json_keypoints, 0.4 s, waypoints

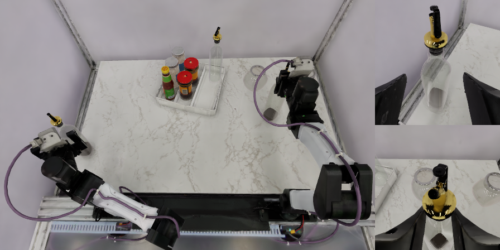R 429 -300 237, 99 1 -15, 1 -100 1, 29. L 186 466 243, 88 48 0, 48 -88 0, 75. Camera -174 0 949, 49 6 -87, 2 -100 -5
{"right": {"points": [310.3, -301.8, 255.2, 428.6, -276.2, 236.8, 429.2, -324.7, 237.1]}, "left": {"points": [81.0, 408.5, 243.1, 209.0, 424.9, 243.1, 163.3, 507.9, 242.8]}}

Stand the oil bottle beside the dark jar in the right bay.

{"right": {"points": [308.7, -302.0, 285.2, 427.6, -291.1, 270.2, 427.8, -311.1, 270.3]}, "left": {"points": [81.0, 408.4, 243.2, 209.2, 424.4, 243.2, 163.0, 508.3, 242.8]}}
